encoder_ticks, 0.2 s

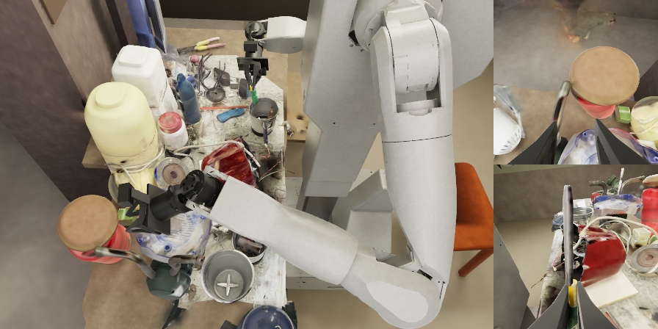R joints 29 -12 -11 115 -5 -1 92, 274 -147 249, 5 98 -19, 99 -6 -8, 8. L joints -14 51 0 -123 71 36 -41, 539 384 355, 82 11 -57, 13 -99 0, 36. Camera 270 739 1152, 1 -54 -84, -100 -2 0
2379,1911,1922,3353,1996,2033,3094,8,1890,2624,2048,651,2860,2453,1578,36

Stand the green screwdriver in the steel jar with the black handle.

2392,1864,1968,3288,1942,2113,3062,0,1890,2624,2048,651,2860,2453,1578,36
